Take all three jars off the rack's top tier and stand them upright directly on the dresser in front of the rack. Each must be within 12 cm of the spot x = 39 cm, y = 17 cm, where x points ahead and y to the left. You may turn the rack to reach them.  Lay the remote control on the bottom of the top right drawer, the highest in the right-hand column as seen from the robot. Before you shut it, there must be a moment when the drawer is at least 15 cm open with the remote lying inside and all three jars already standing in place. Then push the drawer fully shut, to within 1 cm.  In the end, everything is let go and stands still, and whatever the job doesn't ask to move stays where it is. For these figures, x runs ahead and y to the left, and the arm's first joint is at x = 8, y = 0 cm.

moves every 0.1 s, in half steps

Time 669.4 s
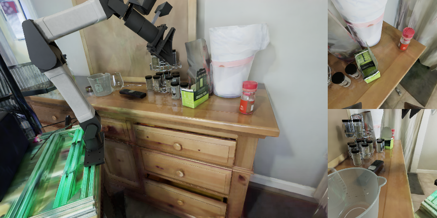C528 R504534405572564524532499405074

R491500519501496498500
R481502538501494498500
R460506575505488495500
R444516600505484495500
R432528617505482495500
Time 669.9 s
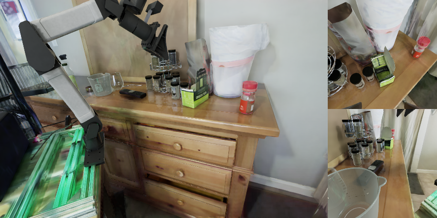C528 R497531420574558536544500410074

R431534622505484497500
R433538621503486497500
R434538619503488495500
R435538621502488493500
R437544622500488494500
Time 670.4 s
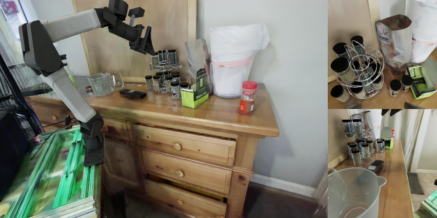C528 R481530450570546555561502421074

R445554620497488497500
R449560619493490498500
R473556602491494498500
R497544590491496498500
R524520566495500497492
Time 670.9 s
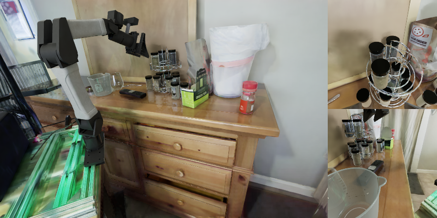C528 R473536473565544562569500428071

R536502548498502499492
R528502528
R520510513
R512522505494500500500
R508524506492500502500
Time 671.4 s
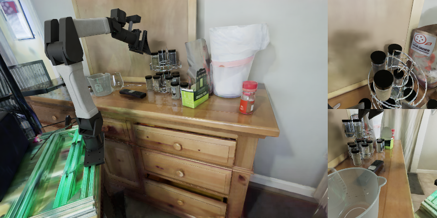C528 R475533477566541563568501427066

R508524506492500502500
R508526506492500502500
R507524502492500502500
R504514501
R502508499
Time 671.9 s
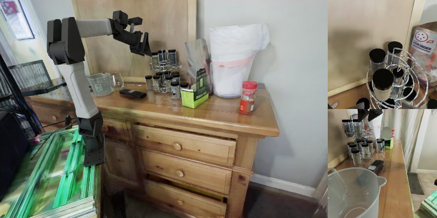C528 R477536478566544561568499427066

hold
hold
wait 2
R511510511500496500500
R524520520500494500500
R533524531502492499500
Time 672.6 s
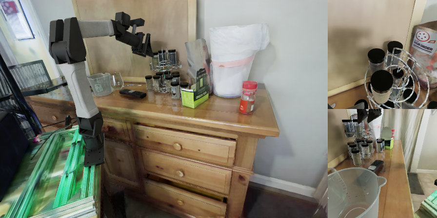C528 R479538480566544561569499427066

R532526535500492500500
R529520538500492500500
R529514540
R527504538
R525500533
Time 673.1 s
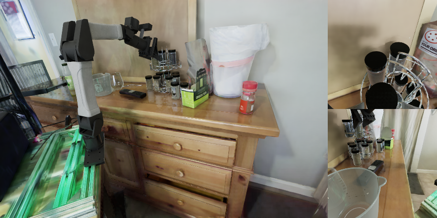C528 R486544486563546562571498429066

R514496523
R508494514
R502492508
R502490508
R502490506
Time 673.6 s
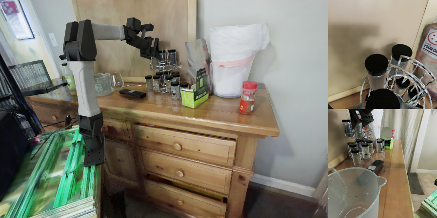C528 R487544488563546563571499430066

R502490506
R501494504
hold
hold
hold
hold
